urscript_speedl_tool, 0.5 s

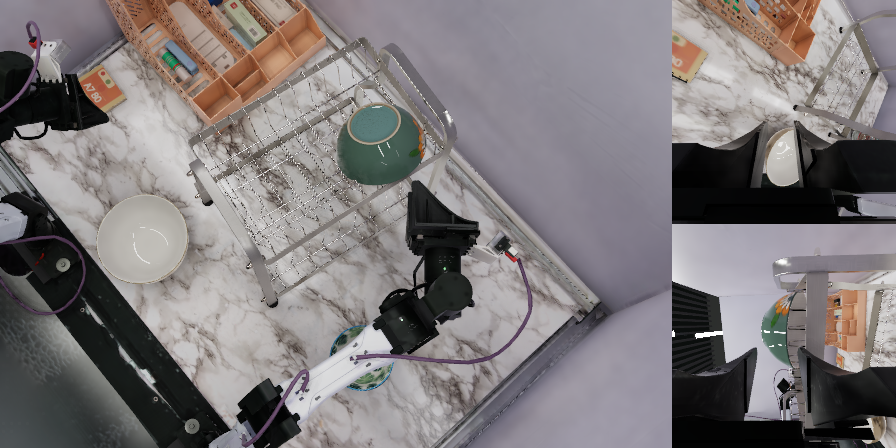R 131 1180 351, 3 1 100, -2 100 -1, 51. L -457 1351 563, 60 65 46, 80 -54 -28, 35. Camera 1592, 0 97 25, 100 0 0

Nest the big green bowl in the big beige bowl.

speedl(in_tool([-0.029, -0.009, 0.047, 0.00, 0.00, 0.00]), a=5) # right
rq_move(102) # right
speedl(in_tool([0.000, 0.000, 0.000, 0.00, 0.00, 0.00]), a=5) # left
rq_move(148) # left
